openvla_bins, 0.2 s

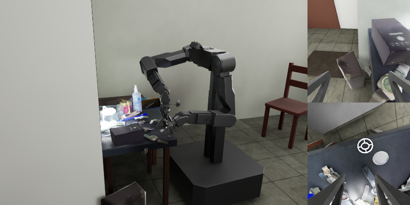R 76 91 1915, -1 94 34, -7 34 -94, 51. L 34 172 1671, -86 48 -17, -34 -30 89, 99. Camera 832, 0 -94 -34

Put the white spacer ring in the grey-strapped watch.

143 149 126 128 118 123 133 128 128 128 128 128 128 251
